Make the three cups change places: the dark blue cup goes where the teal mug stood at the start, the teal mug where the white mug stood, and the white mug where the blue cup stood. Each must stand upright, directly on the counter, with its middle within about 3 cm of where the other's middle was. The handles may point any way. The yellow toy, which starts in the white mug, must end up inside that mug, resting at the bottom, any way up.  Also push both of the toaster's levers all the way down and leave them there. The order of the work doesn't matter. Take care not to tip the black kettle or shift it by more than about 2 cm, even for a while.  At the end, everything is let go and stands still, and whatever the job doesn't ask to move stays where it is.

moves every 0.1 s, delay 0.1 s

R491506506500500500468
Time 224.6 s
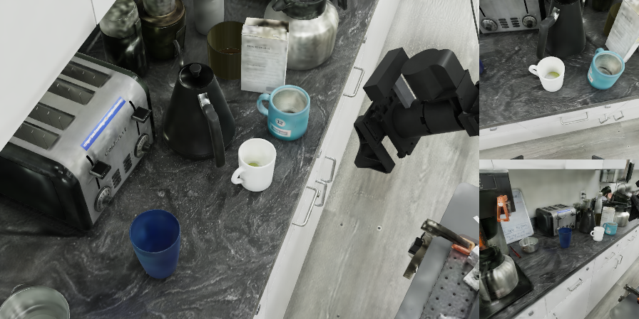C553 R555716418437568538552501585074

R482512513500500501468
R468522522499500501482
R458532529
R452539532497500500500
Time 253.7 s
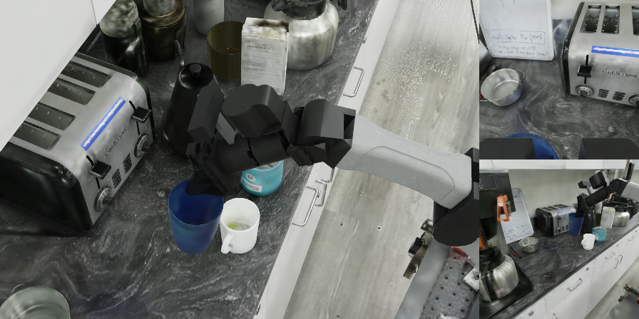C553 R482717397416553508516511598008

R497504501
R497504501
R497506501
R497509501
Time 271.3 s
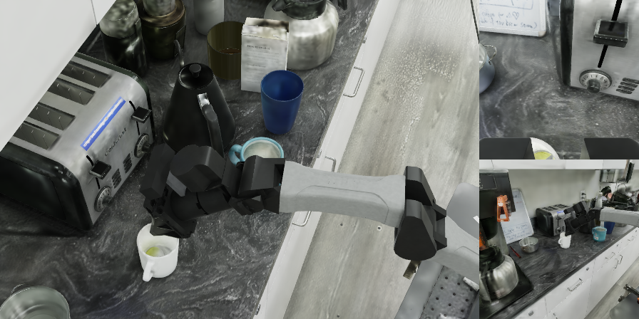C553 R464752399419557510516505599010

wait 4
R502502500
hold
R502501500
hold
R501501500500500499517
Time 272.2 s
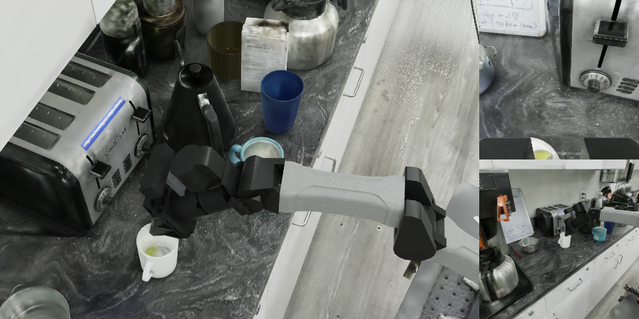C553 R464752399419557510516505599010

R501501500500499500517
R500501500500499500516
R501502500
R501502501
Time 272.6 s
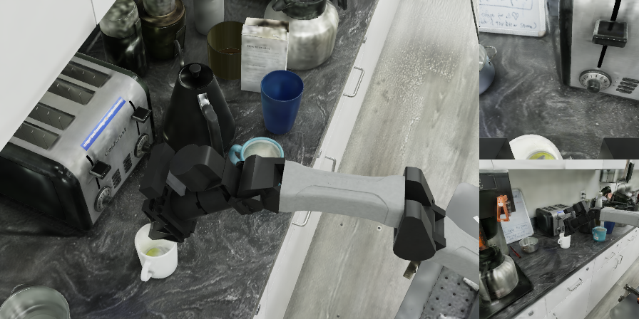C553 R464752399419557510516505599027

R501502501
R501502500
R500489500500500502516
R500474500501500504516
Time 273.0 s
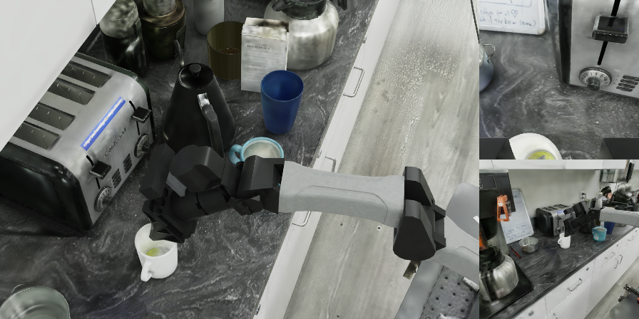C553 R465753399419558510516505599031

R500456500501500508507
R500439500502500512500
R494438507498502517500
R489435513494504522500
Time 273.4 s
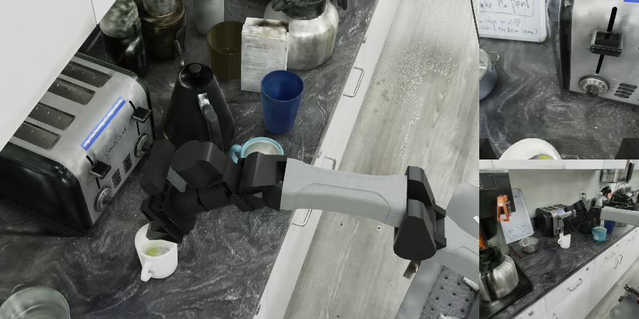C553 R464749399417555510516506599042

R483432520490506527460
R480435523488507529460
R479440521487507530473
R479443516486507530494
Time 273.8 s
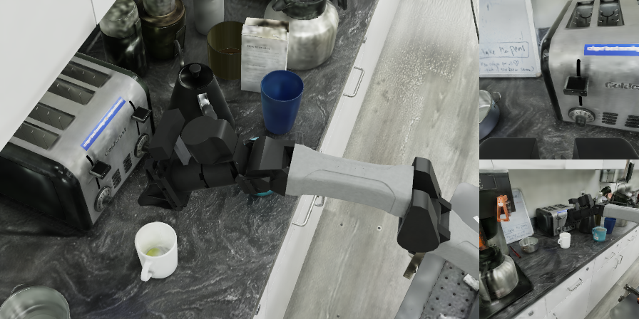C553 R459737407408538512520518596003

R479444512486506530500
R479440512486506531500
R480448510489505529500
R481463510491504525500
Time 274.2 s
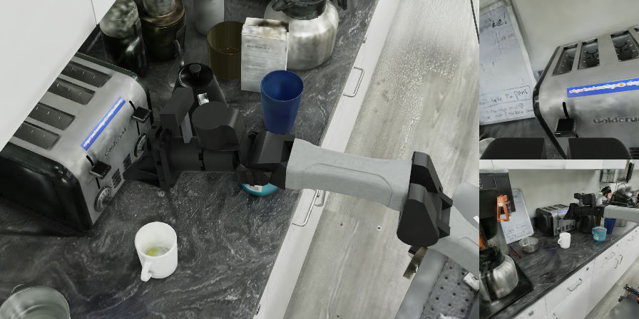C553 R453726412403517516521536591000

R481479508495502521500
R481493506497501518500
R482500505499501516500
R483500505501501515500
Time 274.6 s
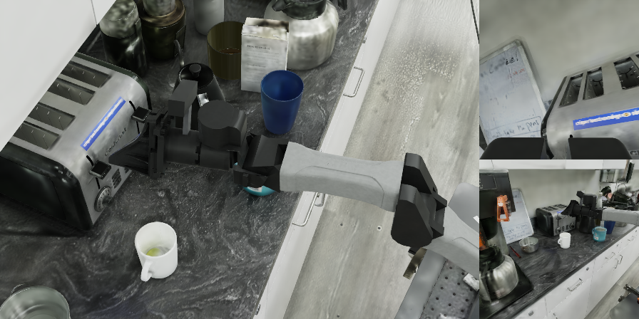C553 R448721414402498518515544588000

R484498504502501516500
R485496504502500516500
R486494503502500516500
R488492502502500516500
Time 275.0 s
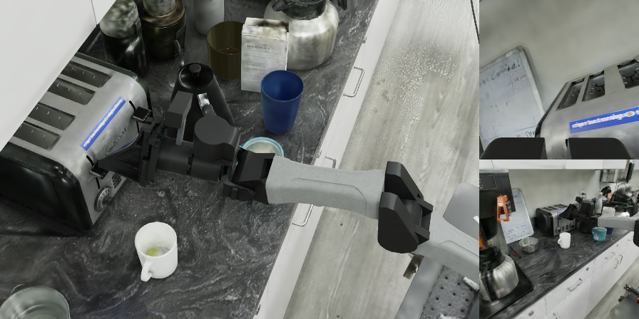C553 R443725416402487517510544589000

R493490501502501512500
R497490500501501508500
R499489499500500505500
R500488499500501505500
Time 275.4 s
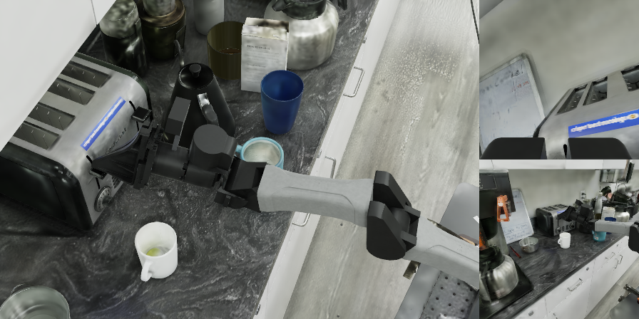C553 R440725416404479517506544590000

R500491499500501504500
R499497500
hold
hold
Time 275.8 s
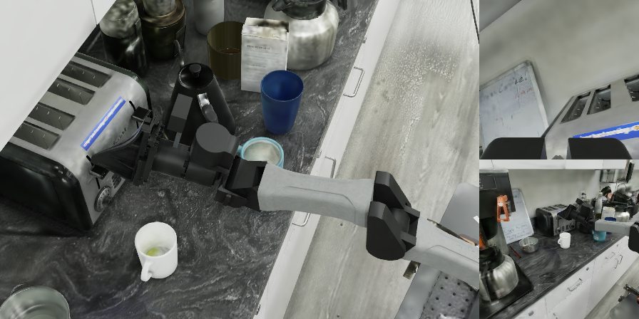C553 R440722416405475517505543590000

R499501499
hold
hold
hold
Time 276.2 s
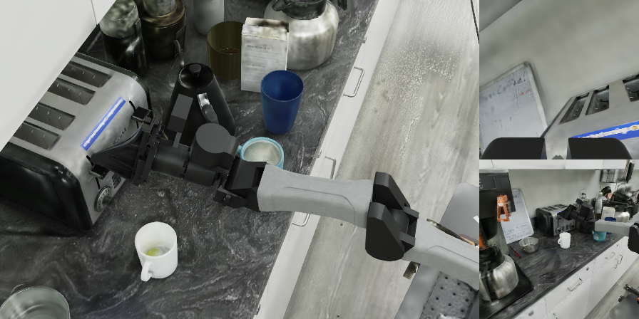C553 R440722417405475518505544590000

R500514500499499495500
R499529500498499491500
R499544499497499485500
R499552497496499482500
